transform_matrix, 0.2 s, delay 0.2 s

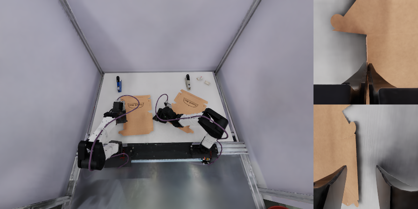R 243 31 30, 52 56 -65, 1 -76 -65, 45. L 225 283 52, 43 1 -90, 7 -100 2, 2. Camera -140 39 951, 49 -1 -87, -3 -100 0
right matrix: 0.856 0.013 0.517 0.243 -0.327 -0.762 0.559 0.031 0.401 -0.648 -0.648 0.030; gripper: 0.045
left matrix: 0.899 0.067 0.432 0.225 0.068 -0.998 0.014 0.283 0.432 0.017 -0.902 0.052; gripper: 0.002

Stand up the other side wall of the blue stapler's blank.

right matrix: 0.860 0.039 0.509 0.244 -0.328 -0.721 0.610 0.041 0.390 -0.692 -0.607 0.028; gripper: 0.046
left matrix: 0.900 0.066 0.432 0.228 0.065 -0.998 0.016 0.283 0.432 0.014 -0.902 0.041; gripper: 0.000
